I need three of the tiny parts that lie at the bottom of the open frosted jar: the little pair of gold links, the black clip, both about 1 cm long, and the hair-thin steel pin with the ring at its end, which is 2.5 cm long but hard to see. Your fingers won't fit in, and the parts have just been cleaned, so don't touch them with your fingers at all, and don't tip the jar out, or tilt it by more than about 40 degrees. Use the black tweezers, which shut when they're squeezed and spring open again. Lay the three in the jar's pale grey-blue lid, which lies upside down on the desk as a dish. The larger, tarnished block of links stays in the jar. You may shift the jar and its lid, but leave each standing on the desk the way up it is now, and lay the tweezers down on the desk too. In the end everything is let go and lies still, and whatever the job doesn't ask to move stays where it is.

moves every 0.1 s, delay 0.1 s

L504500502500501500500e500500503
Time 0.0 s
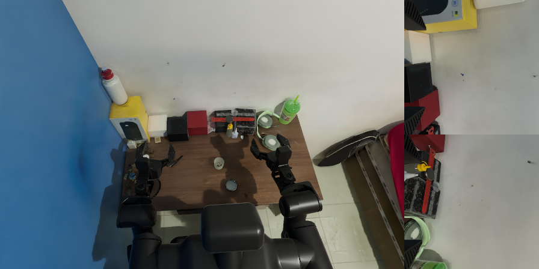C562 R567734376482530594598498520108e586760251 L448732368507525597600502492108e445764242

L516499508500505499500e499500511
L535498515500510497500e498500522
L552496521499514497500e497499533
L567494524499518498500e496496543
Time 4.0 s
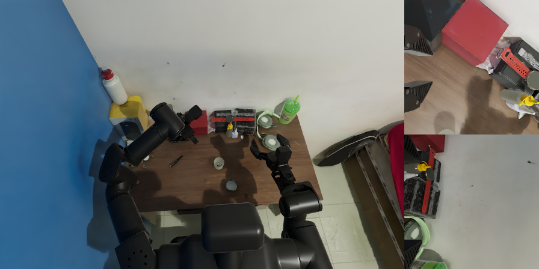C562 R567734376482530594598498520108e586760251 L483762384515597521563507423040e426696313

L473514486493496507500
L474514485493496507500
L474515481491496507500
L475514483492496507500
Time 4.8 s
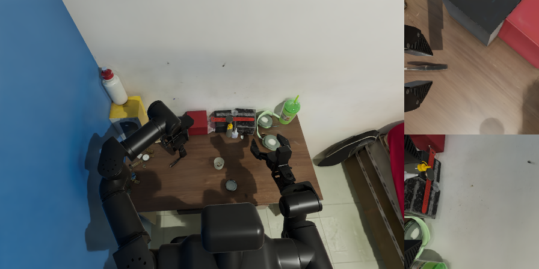C562 R567734376482530594598498520108e586760251 L464774368497600498571501430040e426687314

L491507493497499504500
L493509492497499502500e503492501
L494510492497499502500e503491501
L491507495498499503500
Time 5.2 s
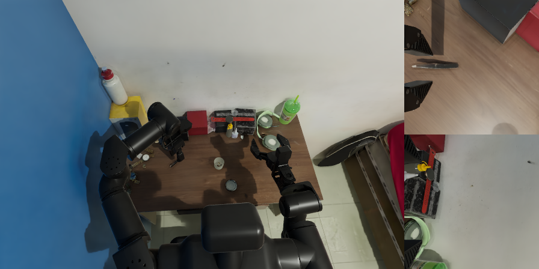C562 R567734376482530594598498520108e586760251 L461777365494600493572500431040e426685314

L495505495
L496505496499500502500
L497506494498500502500e505491501
L497507494498499502500e507488501
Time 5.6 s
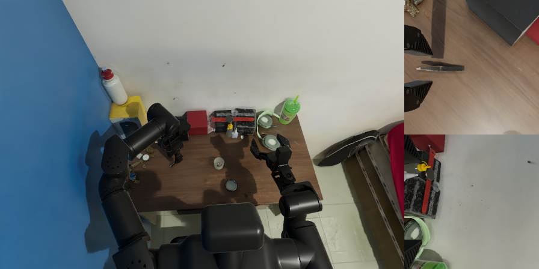C562 R567734376482530594598498520108e586760251 L460780363493599491573499432040e427683314

L493504497
L495503499
Le503497501
hold
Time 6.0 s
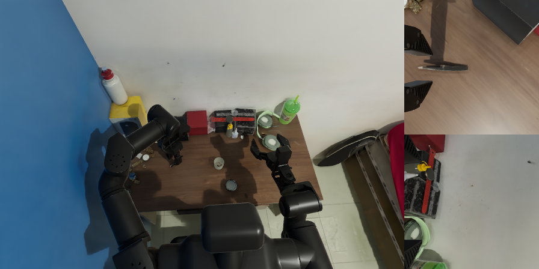C562 R567734376482530594598498520108e586760251 L459781362491599491574500433040e428681314

hold
L502500499
L502500499
hold
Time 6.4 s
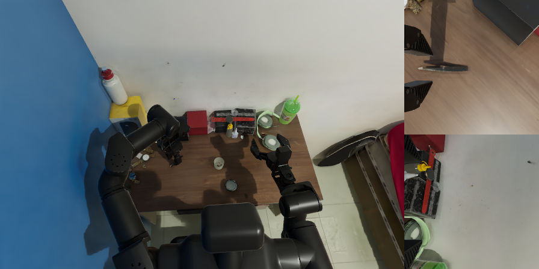C562 R567734376482530594598498520108e586760251 L458781362491599491574501432040e428680314

hold
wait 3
L500507501499500500482
L500512501499500500482
L500513500499500500485
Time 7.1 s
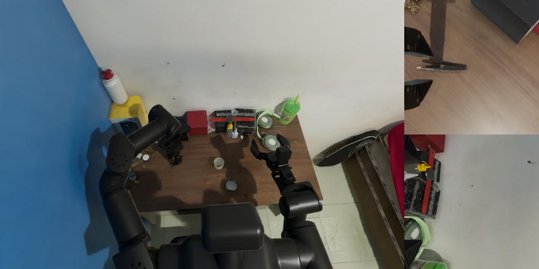C562 R567734376482530594598498520108e586760251 L459783363491599490573500432028e429680315

L499511500500500500494e506495501
L499509501e506492501
L494507501
L497508500
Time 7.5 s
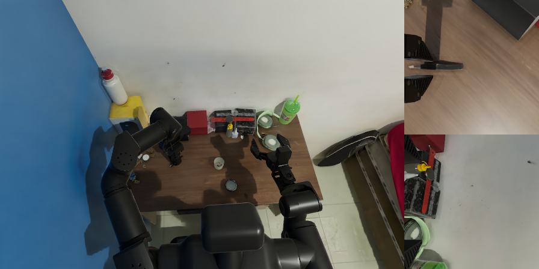C562 R567734376482530594598498520108e586760251 L459786363491599490573500432022e431680315

L500507500
L499507500
L499507501e506497501
L499505500500499501485e506496501
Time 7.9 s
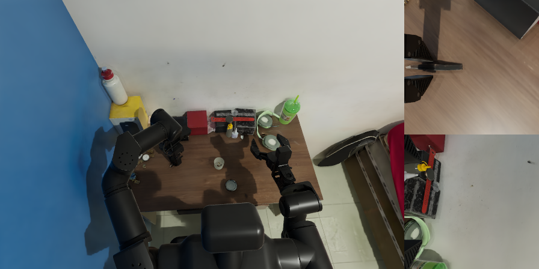C562 R567734376482530594598498520108e586760251 L460789362491599490573499432022e431681316

L496501501500499501485
L497500502500499500489
L498500501
L498500501
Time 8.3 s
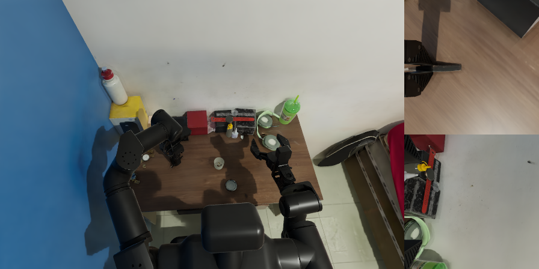C562 R567734376482530594598498520108e587760251 L459789362491599489573500432010e432680316

hold
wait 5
R500500500497497497460 L502486500
R500501500493494494460 L505473500
R502494501494494494460 L514467501
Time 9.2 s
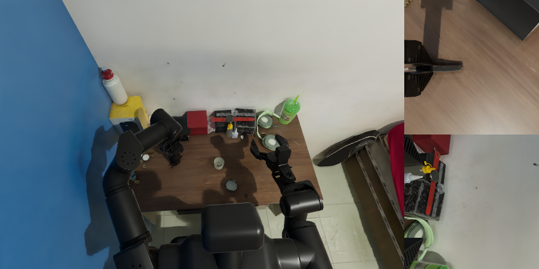C562 R566737375479536591597495524088e589760256 L459785362490599489574500433010e433678316

R502492502496495495460 L522468500500499500500
R502494502496495495460e531488522 L525468500501498500500
R502497502498498497463 L515480502e513482499
R508498502496498496476 L518484502501498500500e518483500
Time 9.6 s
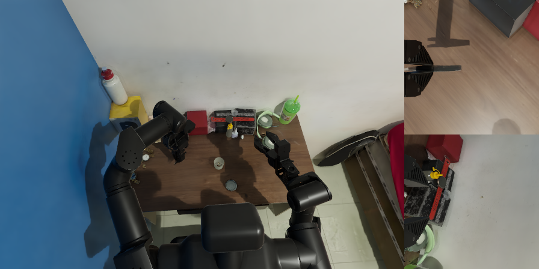C562 R566735376475542587595491531035e599755267 L467773363492599490576499435010e438671316

R504499501494496495489e548474520 L522484499500497501500
R509498502494496494500e550469522 L529480501500496501500
R509496502496497496500e537476512 L517487501
R507497503496497496500 L519490501501498501500
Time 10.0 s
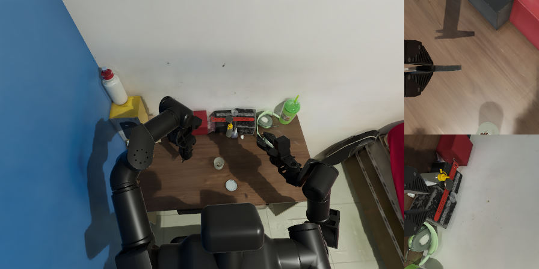C562 R566735375473549583592488537025e612747274 L477767363492599489579500438010e446667316

R502500501495496495500 L527489500500496501500
R502498502495495494500e526473516 L535486500500496500500
R502499502497497496500e525477505 L519492502501497501500
R503500502496497496500 L518494502504497499500
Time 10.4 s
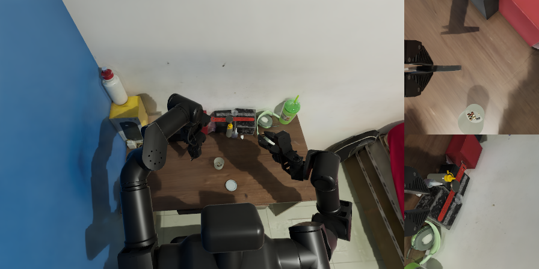C562 R567735376472556578589485543025e621738280 L487763363492599488582500443010e453664316

R500502499494495495500 L528494500507495496500
R502499501494495494500e526464510 L533492498508496495500
R502499501493494494500e530456510 L530494498510496494500
R504501501492493492500 L533496497512495493500e471493495
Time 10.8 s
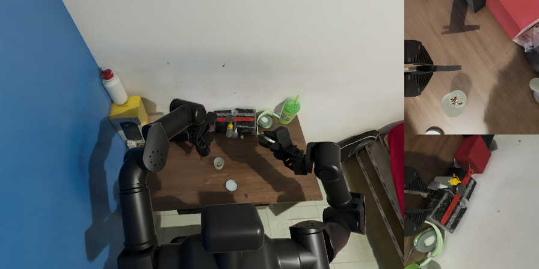C562 R566736375470565570584483552025e629727284 L501760365501600501586500449010e451659314

R503500502495495494500 L523498495508497495500e473503499
R501498501494494494500e513464511 L530500491508497492500
R500500499491492493500e512457516 L534500496514496491500
R505499502491492491500 L533501492515496491500
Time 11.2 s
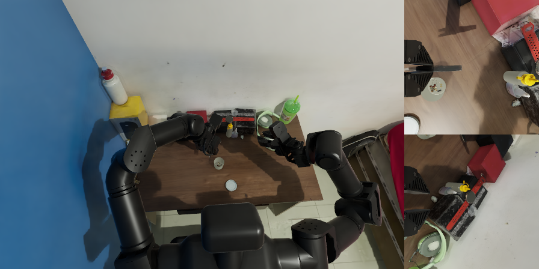C562 R566736375470574560576482562025e633713290 L511760366509598520590501457010e442659313

R502500502491492491500 L531502492515496491500e478516502
R497499501491492492500e501457519 L526504492516497492500e480523505
R500500499491492491500e502453515 L525507489515497491500
R500501497492492490500 L521508489515497491500
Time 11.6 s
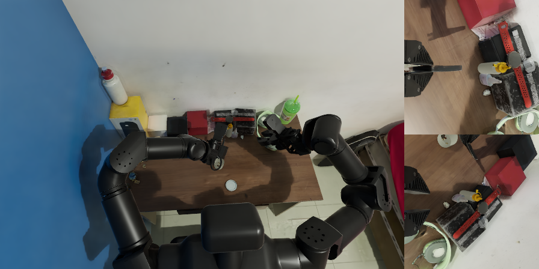C562 R565738374472584546567483572025e633700297 L520760367516589543593501463010e435663313

R497502495492492491500 L515509491515497492500
R492505493491491491500 L507510491515497493500
R490506492491491491500 L503507492515497494500
R487507491491491491500 L501507492515497494500
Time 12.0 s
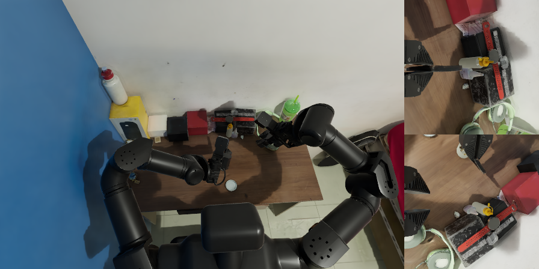C562 R562741370479593529553486583025e629685305 L525760368522570568595500469010e434675315

R486508491492492491500 L501507492516497494500e504538507
R483509490492492492500 L499509492516498495500e503542506
R480510490491492492500 L500509493515500494500
R478511492492492492500 L500507496516500494500
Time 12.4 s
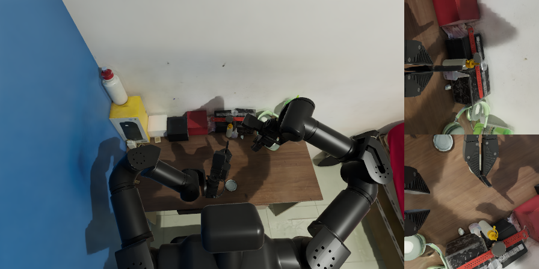C562 R557744365486598517543491590025e621676311 L526759367524550583596500472010e436687317

R477512493492492492500 L499507497516499495500
R475512495492492492500 L500508497516500495500e501546495
R473511498492492492500 L499506499517500494500e495551491
R475510500495495495500e464483514 L497506501515498494500
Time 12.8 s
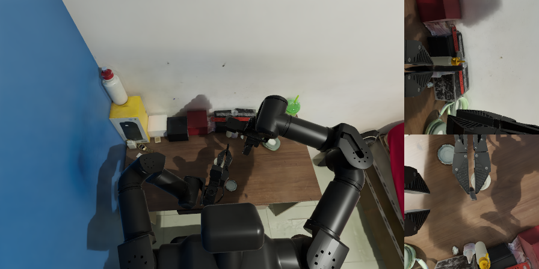C562 R545750362497600502531499595025e606670319 L526759366528521594596500471010e438703317

R479509502498497497500e473485508 L499504501513499495500
R486506504 L501502500510500497500e494533487
R491503502 L500503499505500498500e488528487
R492503502 L498503501
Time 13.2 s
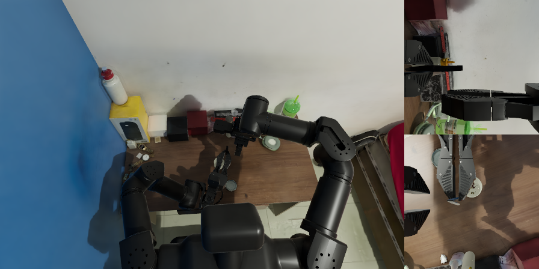C562 R539752362500600501528499596025e596665322 L525760366529506596596500471010e437716313

R491503502e487487500
R490504501e486483499 Le491511492
R496501505 Le488514490
R496501504
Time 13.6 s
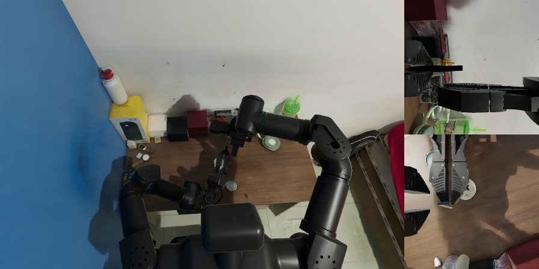C562 R535753362499600500528500596025e593662322 L525760366529505596596500471010e434719311

R493502503 L502498499
R493503502e487488499 L502499499
R495503501e488485497 Le489514489
R502499503 Le489513489
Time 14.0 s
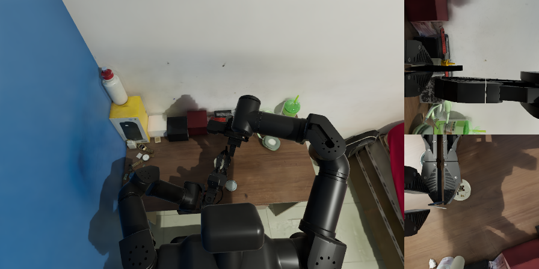C562 R532754363499600500528500596025e590660322 L526760366529505595596500471010e433721309

R502499502 L497501501
hold
hold
hold
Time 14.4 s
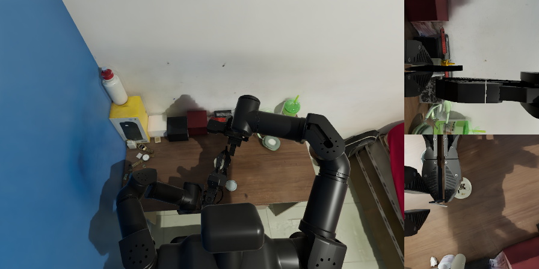C562 R533754364500600501528499596025e589658322 L526760366529505596596499471010e431723307

hold
hold
hold
hold
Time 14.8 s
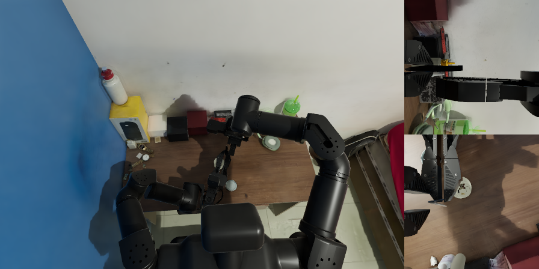C562 R533754364500600501528499596025e588658322 L526760366528505596596500472010e431724307

hold
R495502501
R492503503
R491504502
R493503502e488494500
